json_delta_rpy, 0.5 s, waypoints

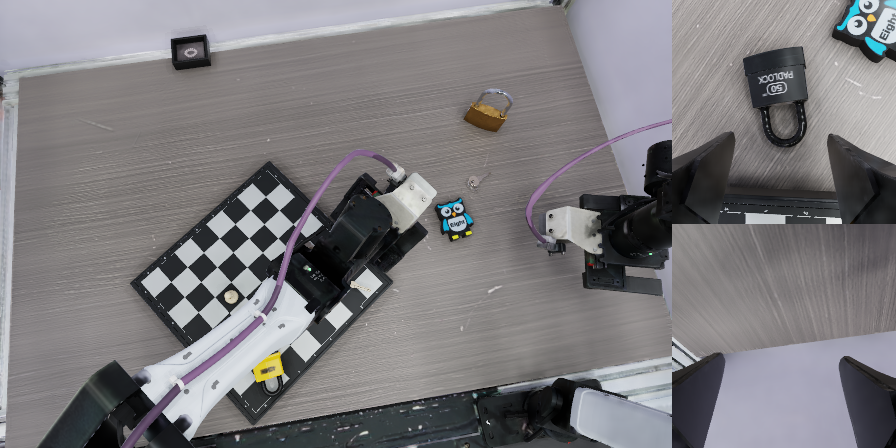R 213 -454 94, -3 -7 -100, 97 -26 -1, 86. L 332 -106 70, 52 -61 -60, -80 -59 -9, 68. Camera 152 0 755, 26 -4 -96, -16 -99 0

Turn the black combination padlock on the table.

{"right": {"position": {"x": 0.1, "y": -0.1, "z": 0.2}, "rotation": {"roll": 0.0, "pitch": 0.0, "yaw": 0.1}, "grip": 1.00}, "left": {"position": {"x": -52.3, "y": 44.6, "z": 15.6}, "rotation": {"roll": 9.6, "pitch": 8.3, "yaw": -36.2}, "grip": 0.66}}
